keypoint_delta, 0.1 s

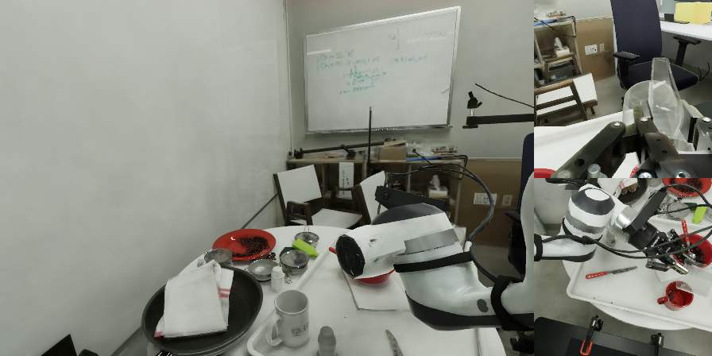R 397 306 576, 81 18 56, 56 4 -83, 25. Camera 534, -2 25 97, 100 7 0

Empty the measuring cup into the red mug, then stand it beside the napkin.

R509448504496570463467568504
